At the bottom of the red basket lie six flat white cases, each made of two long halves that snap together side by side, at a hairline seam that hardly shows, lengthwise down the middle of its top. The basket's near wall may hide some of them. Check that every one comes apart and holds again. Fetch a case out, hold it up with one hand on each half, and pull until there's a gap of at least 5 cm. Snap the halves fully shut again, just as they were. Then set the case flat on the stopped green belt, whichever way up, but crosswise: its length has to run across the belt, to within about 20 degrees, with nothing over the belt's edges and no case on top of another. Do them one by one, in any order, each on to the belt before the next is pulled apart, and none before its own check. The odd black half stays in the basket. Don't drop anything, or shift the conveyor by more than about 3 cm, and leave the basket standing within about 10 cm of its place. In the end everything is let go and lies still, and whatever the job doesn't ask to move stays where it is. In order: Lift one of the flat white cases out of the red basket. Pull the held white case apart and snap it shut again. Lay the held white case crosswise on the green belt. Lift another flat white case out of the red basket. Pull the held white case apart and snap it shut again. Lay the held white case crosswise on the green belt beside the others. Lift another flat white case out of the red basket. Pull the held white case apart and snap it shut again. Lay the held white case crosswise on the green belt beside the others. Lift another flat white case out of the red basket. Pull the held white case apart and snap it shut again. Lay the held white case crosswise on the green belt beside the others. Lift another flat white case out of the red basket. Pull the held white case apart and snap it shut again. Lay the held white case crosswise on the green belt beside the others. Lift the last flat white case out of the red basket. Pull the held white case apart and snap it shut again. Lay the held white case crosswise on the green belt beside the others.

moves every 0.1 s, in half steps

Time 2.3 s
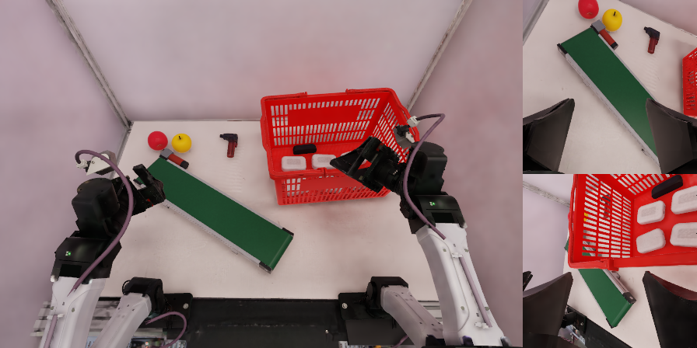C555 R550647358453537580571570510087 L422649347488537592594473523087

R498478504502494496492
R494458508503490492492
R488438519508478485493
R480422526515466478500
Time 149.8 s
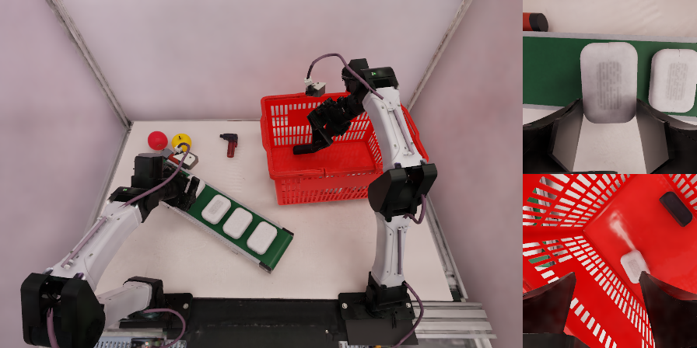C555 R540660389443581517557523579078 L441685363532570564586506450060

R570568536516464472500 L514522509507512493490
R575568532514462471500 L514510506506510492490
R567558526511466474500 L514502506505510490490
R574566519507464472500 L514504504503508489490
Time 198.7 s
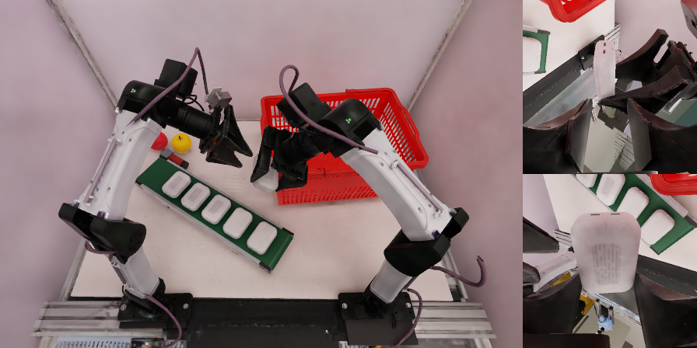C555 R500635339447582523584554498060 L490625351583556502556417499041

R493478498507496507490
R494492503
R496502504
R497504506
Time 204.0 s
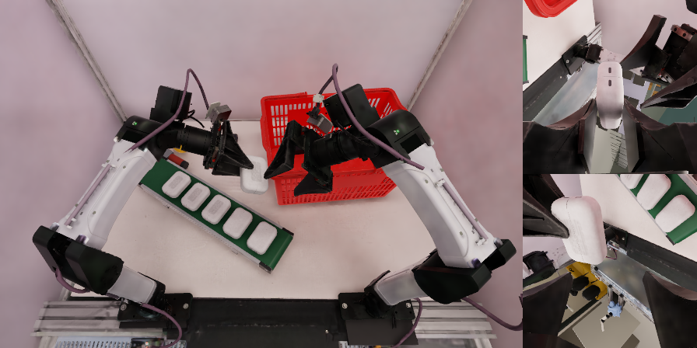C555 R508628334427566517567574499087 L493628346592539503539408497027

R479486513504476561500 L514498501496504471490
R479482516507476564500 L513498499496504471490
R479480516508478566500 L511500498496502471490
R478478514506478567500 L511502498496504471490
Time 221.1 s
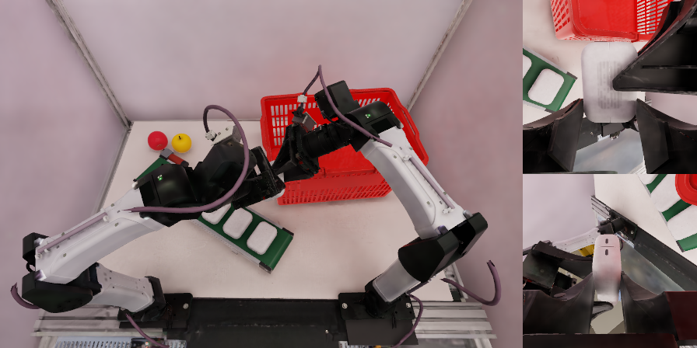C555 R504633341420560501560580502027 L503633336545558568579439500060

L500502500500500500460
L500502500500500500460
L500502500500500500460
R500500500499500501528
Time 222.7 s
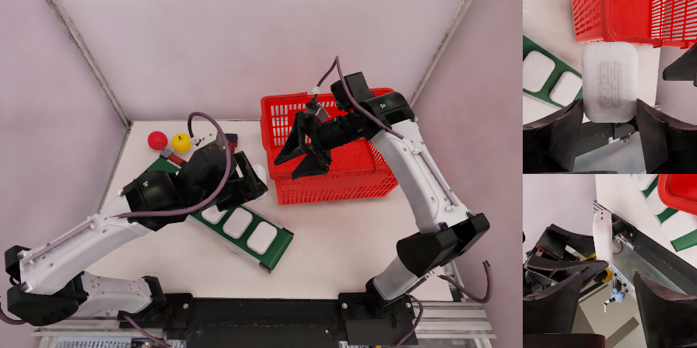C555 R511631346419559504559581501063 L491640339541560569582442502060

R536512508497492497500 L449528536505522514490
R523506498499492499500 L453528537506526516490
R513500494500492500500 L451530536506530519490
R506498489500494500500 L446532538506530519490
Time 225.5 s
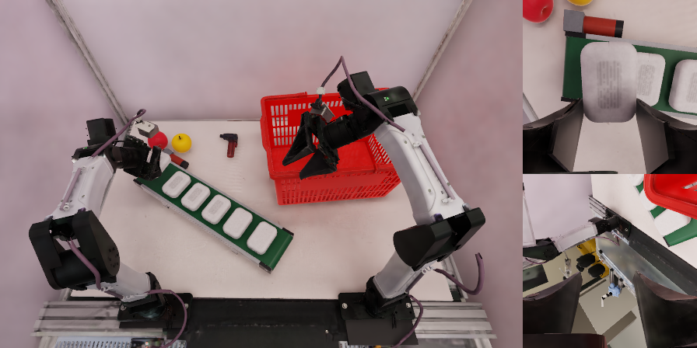C555 R515632346420560500560580502063 L412677383528573562589504455060

L487528525510524499490
L486530523510522499490
L483534520507518496490
L492530515504518496490
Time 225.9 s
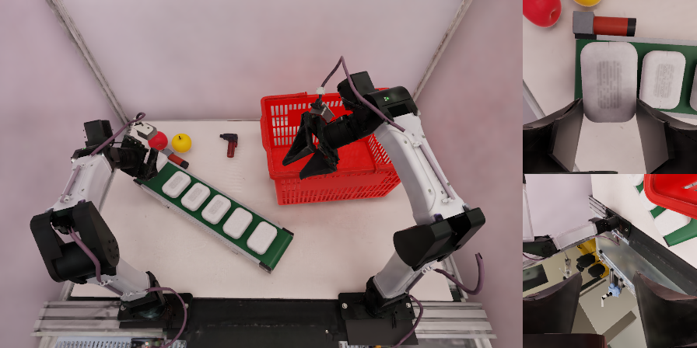C555 R515632346420560500560580502063 L408681386528572563587508451060

L502528511505516493490
L508526509505516493490
L508526506503514492490
L507528505503512492490
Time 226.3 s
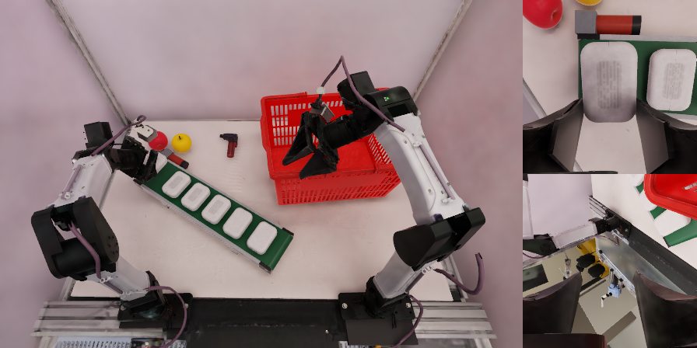C555 R515632346420560500560580502063 L407683387529572563586510449060

L507530505502512490490
L508532503502512490490
L511524503502512490490
L513518502502510490490
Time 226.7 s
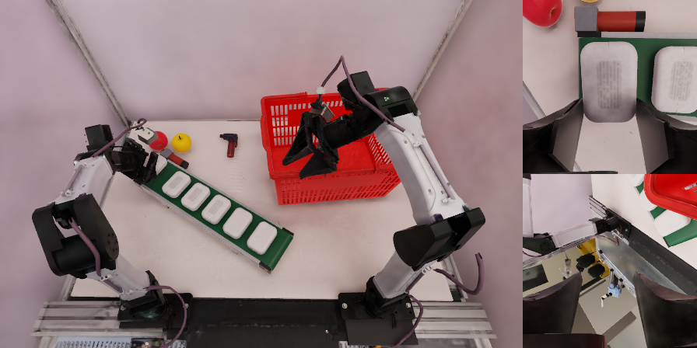C555 R515632346420559501559580502063 L406686387529572563585511449060

L514512501502510490490
L514512501501510489490
L516512499501510489490
L516512499501510489490
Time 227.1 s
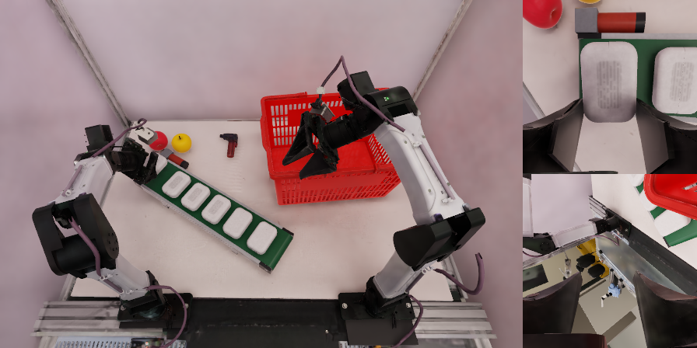C555 R515632346420559501559580502063 L406686387530572563585511448060

L514512498499508490490
L513508499500508492490
L508502500500506494490
L506498500
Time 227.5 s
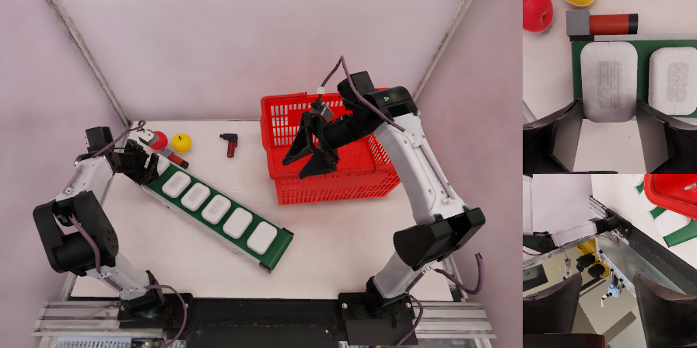C555 R515632346420559501559580502063 L408688387535570562583507445060

hold
hold
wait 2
L499516499494498500490
L499532499490500498490
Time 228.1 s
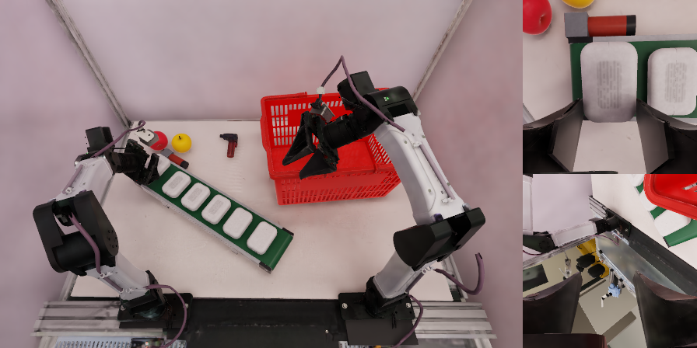C555 R515632346420559501559580502063 L408688387536570562583507444060

L500544497487500498490
L501546499486500496490
L501534499490500498490
L501526499493500498490
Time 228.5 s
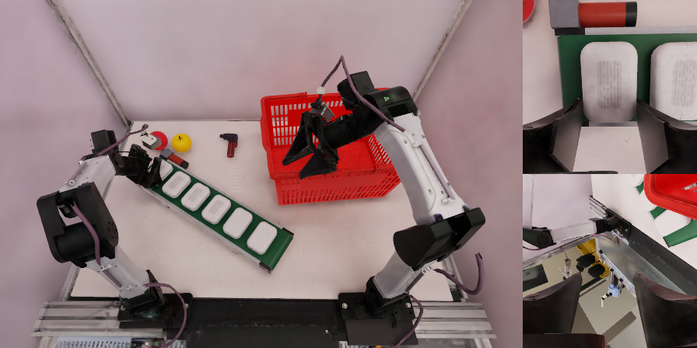C555 R515632346420559501559580502063 L408694387537573557583501444060

L501514499
L500506500
hold
hold
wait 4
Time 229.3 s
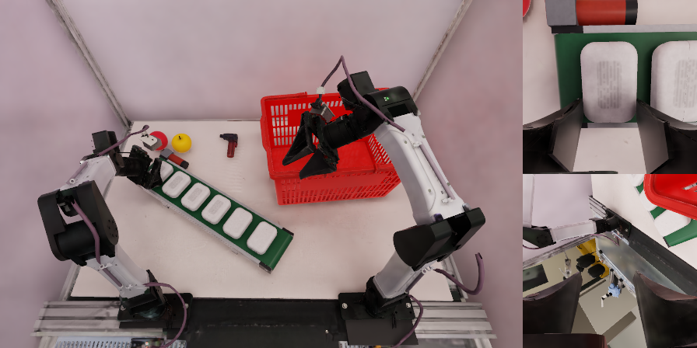C555 R515632346420559501559580502063 L408696387538574556583500444060

L500502500499500501516
L500502500499500501516
L500500500499500501515
hold
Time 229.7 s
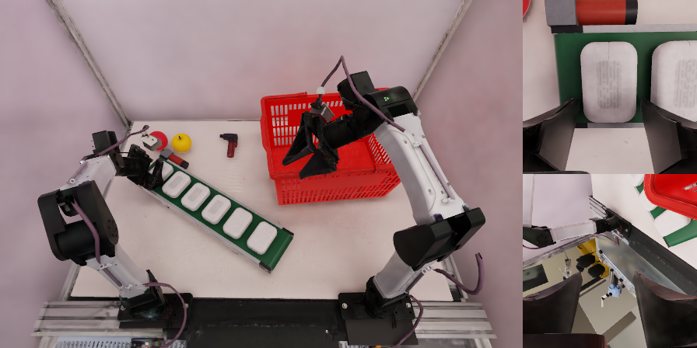C555 R515632346420559501559580502063 L408696387538574556583500444074

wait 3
L497490500
L499478499
L499460499
L500446497
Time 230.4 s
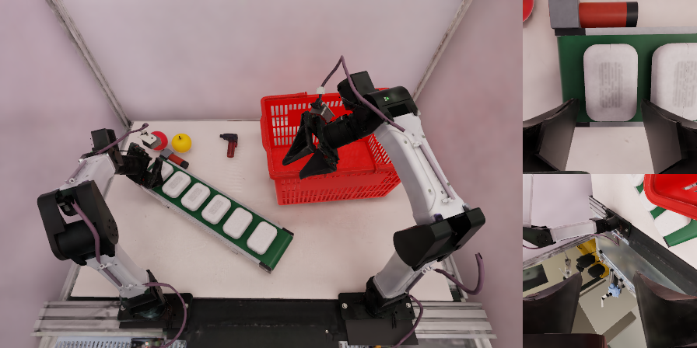C555 R515632346420559501559580502063 L408694388538574556583500444074

L500428494
L501414489
L502402485
L504396480
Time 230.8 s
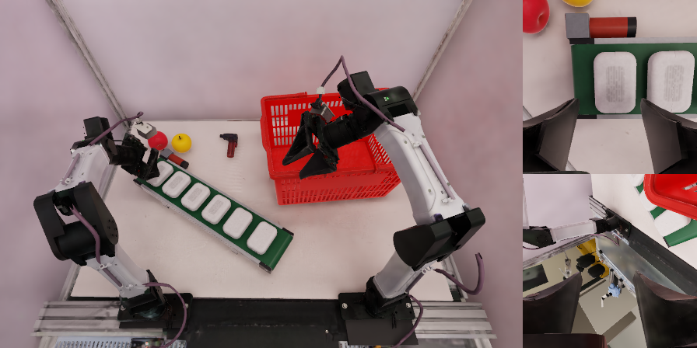C555 R515632346420559501559580502063 L407684389538574556583500444074

L504404478
L505416476
L506446473
L507466475
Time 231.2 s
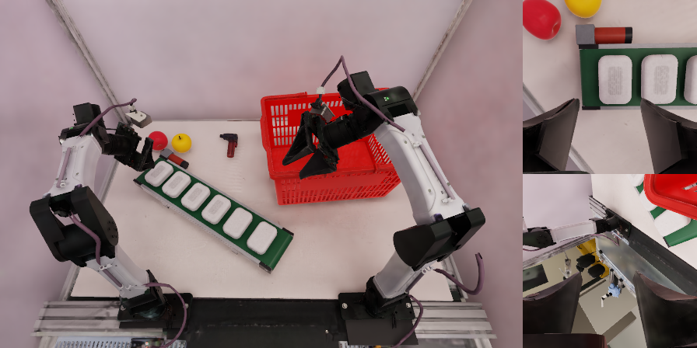C555 R515632346420559501559580502063 L407674389538574556583500444074

L505480476
L505480482
L504478486
L502476487
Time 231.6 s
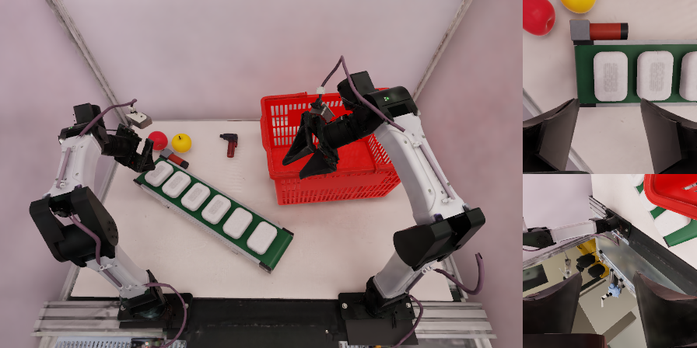C555 R515632346420559501559580502063 L408674387538575554583499444074

L499478490
L500482494
L499492499
hold
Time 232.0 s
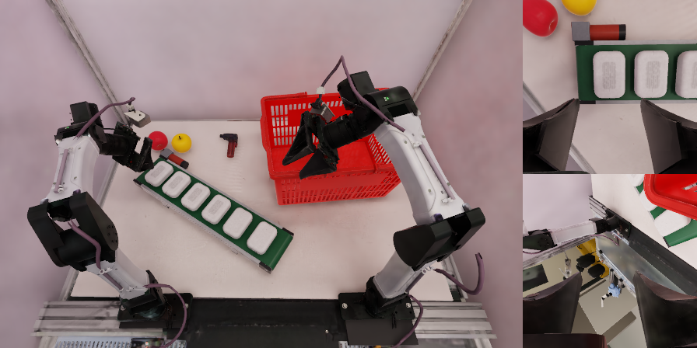C555 R515632346420559501559580502063 L408671386538574556583500444074

L496504501
L499504501
L499504501
L500504503
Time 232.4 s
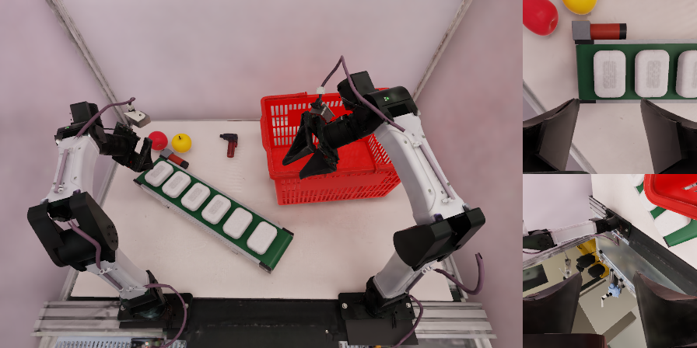C555 R515632346420559501559580502063 L408671386537574556583500444074

L499504501
hold
hold
hold
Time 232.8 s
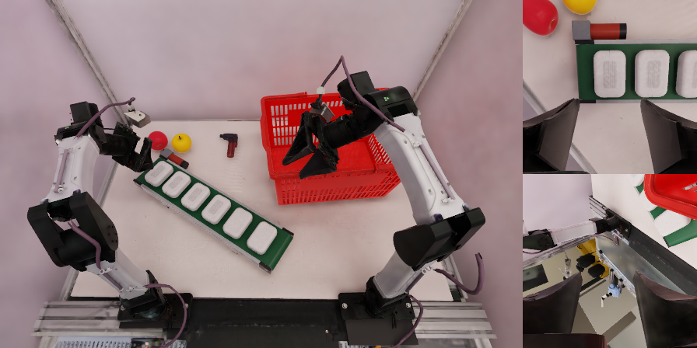C555 R515632346420559501559580502063 L408671386537574556583500444074

hold
hold
hold
hold
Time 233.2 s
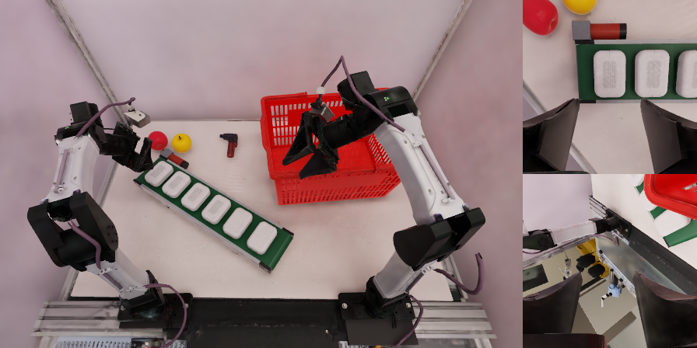C555 R515632346420559501559580502063 L408671386537574556583500444074

hold
hold
hold
hold
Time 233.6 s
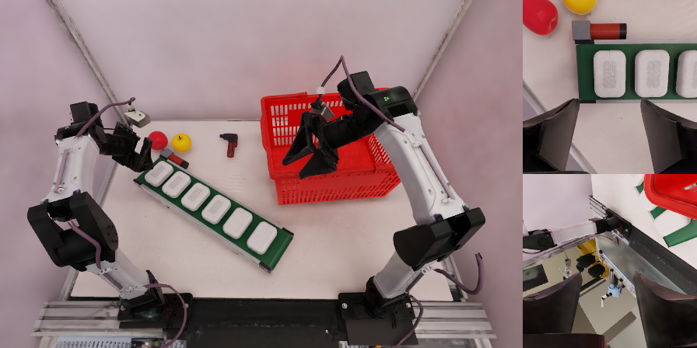C555 R515632346420559501559580502063 L408671386537574556583500444074

done
